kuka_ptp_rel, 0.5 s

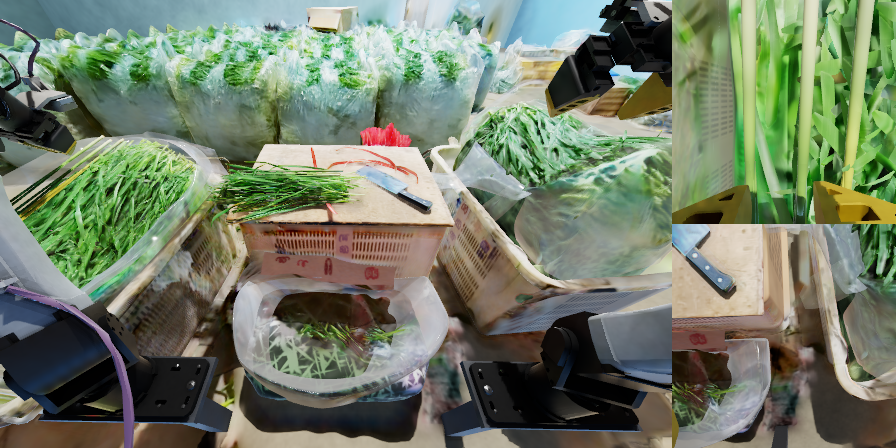R joints -14 76 98 -84 -7 -12, 270 -346 695, 47 1 -88, -1 -100 -2, 93. L joints 42 132 135 -72 12 46, 408 628 558, 40 10 -91, -8 -99 -14, 22. Camera -78 6 801, 72 0 -69, 1 -100 1

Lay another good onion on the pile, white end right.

L: PTP_REL {A1 1.28, A2 4.08, A3 6.32, A4 -2.47, A5 0.53, A6 0.99}
L: GRIP(22.4)
